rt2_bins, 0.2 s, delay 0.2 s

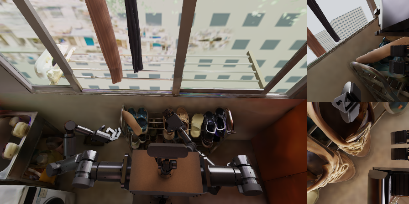R 478 -55 141, 51 7 -86, -85 -12 -52, 72, tips -59 -51 145, -78 -132 144, -55 -152 142, -5 -90 65. L 354 413 196, 94 0 -34, -7 -98 -21, 70, tips -59 72 136, -71 150 129, -49 176 130, -11 105 32. Camera -141 36 1354, 54 4 -84, 4 -100 -2

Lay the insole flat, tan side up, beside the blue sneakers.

0 123 125 137 128 128 128 103 128 128 128 128 128 128 128 128 128 128 128 128 123 120 135 155 122 115 108 128 128 128 128 128 128 128 128 128 128 128 128
